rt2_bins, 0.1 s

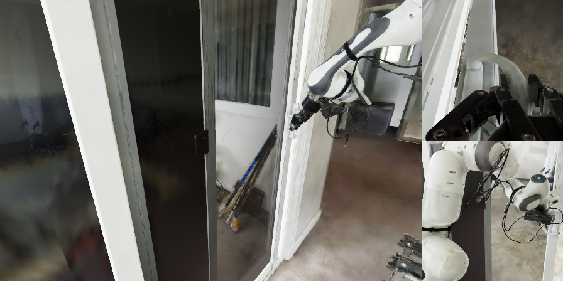R 656 -174 255, 49 -1 -87, 2 100 0, 26. Camera 207 695 539, 72 -60 -35, -64 -77 -2

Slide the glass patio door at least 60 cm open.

0 128 129 128 128 128 128 255
